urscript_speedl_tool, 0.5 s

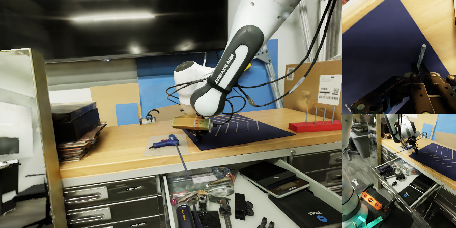R 106 279 701, 18 89 41, -92 0 40, 4. Camera 298, -2 23 97, 100 7 0

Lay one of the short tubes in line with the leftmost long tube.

speedl(in_tool([0.000, 0.002, 0.001, 0.00, 0.00, 0.00]), a=5)
rq_move(206)
